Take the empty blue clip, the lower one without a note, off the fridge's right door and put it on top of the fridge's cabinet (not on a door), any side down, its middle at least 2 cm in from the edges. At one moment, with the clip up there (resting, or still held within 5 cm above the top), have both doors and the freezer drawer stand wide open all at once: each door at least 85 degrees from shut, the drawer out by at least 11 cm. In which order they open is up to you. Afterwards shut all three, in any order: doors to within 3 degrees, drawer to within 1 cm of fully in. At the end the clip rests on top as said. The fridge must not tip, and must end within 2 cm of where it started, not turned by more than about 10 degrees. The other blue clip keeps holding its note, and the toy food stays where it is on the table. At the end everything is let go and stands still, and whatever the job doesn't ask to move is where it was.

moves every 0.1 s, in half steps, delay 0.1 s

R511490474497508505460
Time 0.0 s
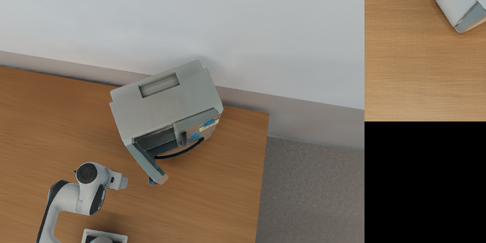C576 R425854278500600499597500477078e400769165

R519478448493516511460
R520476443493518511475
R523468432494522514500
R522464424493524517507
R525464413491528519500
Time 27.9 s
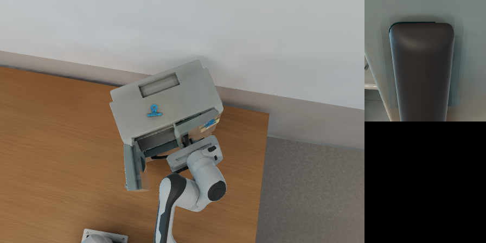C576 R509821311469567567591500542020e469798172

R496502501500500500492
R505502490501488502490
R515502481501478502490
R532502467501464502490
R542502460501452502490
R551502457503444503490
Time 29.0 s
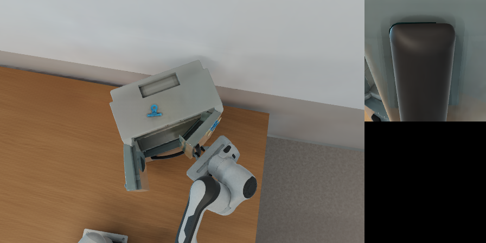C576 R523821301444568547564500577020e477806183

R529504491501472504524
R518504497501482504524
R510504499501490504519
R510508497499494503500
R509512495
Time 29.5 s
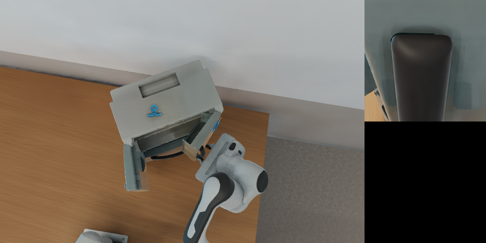C576 R524820301440567543557499582044e480808190

R509512495
R530490482495502497500
R549464470492508488500
R541418464490514480500
R524378461485516473500
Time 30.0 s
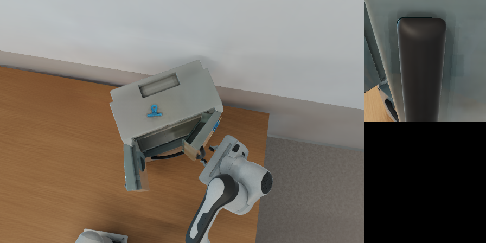C576 R530816296442569543558498581044e478806192

R491352471480518471500
R465340482477520467500
R449340491475520466500
R443348493475520466500
R440384510475522466500
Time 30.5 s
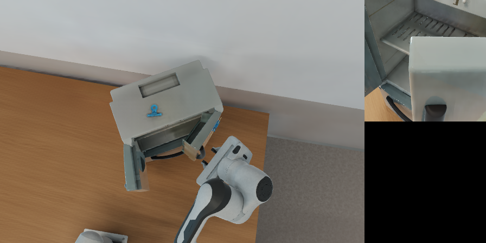C576 R525790294457580542564495577044e472796195

R440416529477524465500
R444448536478524469500
R445478553478524469500
R447500565479526467500
R447512571481526466500
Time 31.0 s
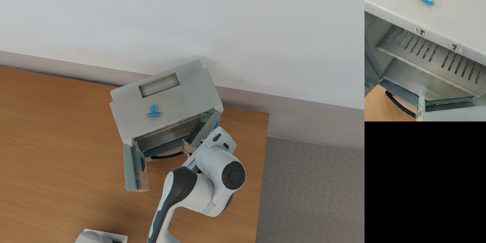C576 R513777301478591536571490570044e462784199

R443526572481526466500
R442536570480526464500
R456536554482522470500
R471558534487516479500
R489580518491512486500
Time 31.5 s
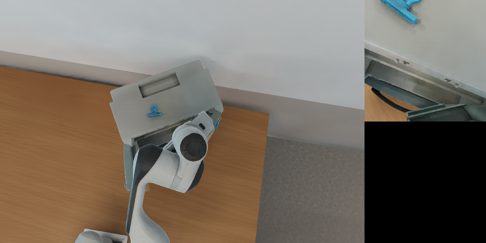C576 R503780312494596529575485564044e457779200

R504598505495510491500
R511608495498510492500
R523584480498508494500
R533556471501506496500
R544532459504504492500
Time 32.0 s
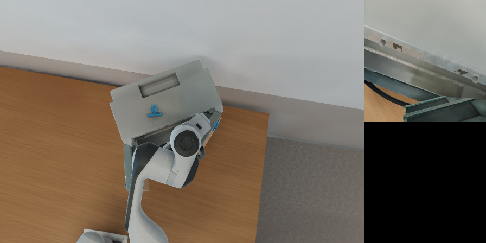C576 R508794310498596526577485562044e456779194

R553518454509500489500
R564516449513494481500
R572518448516490476500
R565520454515490474500
R570524468515490474500
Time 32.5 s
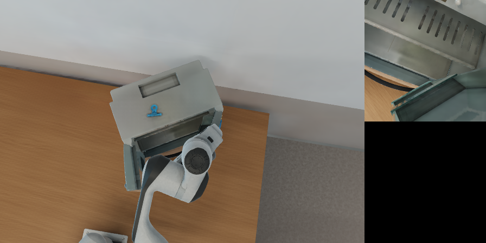C576 R521794301508594533572472563044e458781187

R575524479516488472500
R570524489515488474500
R569524499513488475500
R567524506514490477500
R560524511512490479500
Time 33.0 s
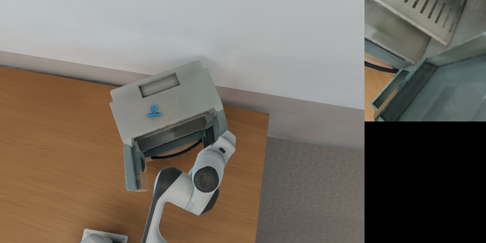C576 R534795298518589542563457565044e461785182

R551522516511492482500
R538518515508494485500
R533514517507494487500
R528512516505496488500
R526508517505496490500
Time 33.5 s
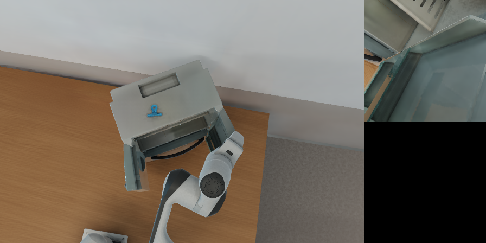C576 R542797299523586546557450565044e464787181

R524508516505496490500
R524508516505496490500
R524508516506498492500
R523508514506498492500
R519506513504498492500
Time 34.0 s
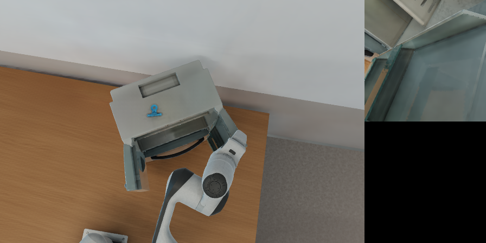C576 R545797301525584548554446565044e465789182

R514506510505498494500
R509506510
R507506508
R507506508
R506506506
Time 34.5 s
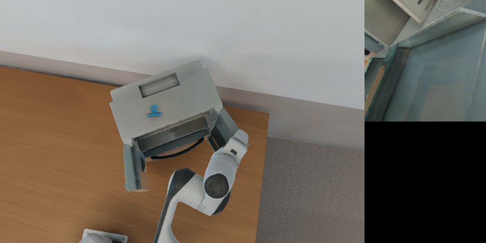C576 R546797301525583549553445565044e466789183

R504506507
R501504504
R499504503
R496504501
R496502501
